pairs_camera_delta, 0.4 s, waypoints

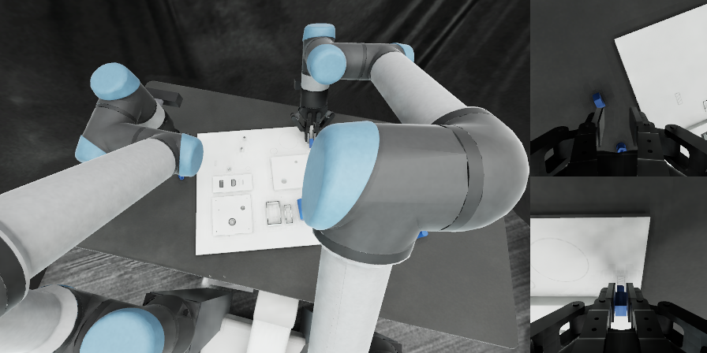R 141 -123 821, 3 79 61, 100 -7 3, 11. L -251 -89 766, 12 31 94, 96 21 -19, 26. Camera 758, 0 -37 -93

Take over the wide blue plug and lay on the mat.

R: position x=-14 y=-12 z=-56 rotation rx=-0.1 ry=+8.3 rz=+20.7 grip=-11 | L: grip=-1
